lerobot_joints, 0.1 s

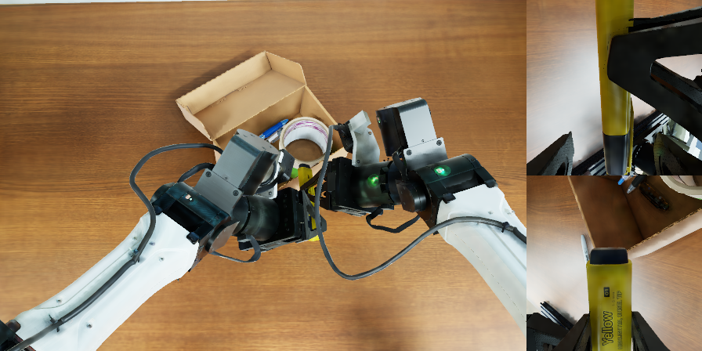R joints 17 83 56 -36 -38 27, 286 -56 167, 16 70 -70, 2 -71 -70, 23. L joints -38 86 57 -29 32 -48, 233 -45 165, 3 -70 -71, 2 -71 70, 48. Camera 30 33 916, 36 -2 -93, -3 -100 1
{"right_j1.pos": 17.0, "right_j2.pos": 83.4, "right_j3.pos": 55.8, "right_j4.pos": -35.8, "right_j5.pos": -37.8, "right_j6.pos": 26.6, "right_grip.pos": 25, "left_j1.pos": -38.2, "left_j2.pos": 85.9, "left_j3.pos": 57.4, "left_j4.pos": -28.9, "left_j5.pos": 32.1, "left_j6.pos": -48.2, "left_grip.pos": 52}

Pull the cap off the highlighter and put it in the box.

{"right_j1.pos": 17.0, "right_j2.pos": 83.4, "right_j3.pos": 55.8, "right_j4.pos": -35.8, "right_j5.pos": -37.7, "right_j6.pos": 26.6, "right_grip.pos": 0, "left_j1.pos": -38.2, "left_j2.pos": 85.9, "left_j3.pos": 57.4, "left_j4.pos": -28.9, "left_j5.pos": 32.1, "left_j6.pos": -48.2, "left_grip.pos": 47}
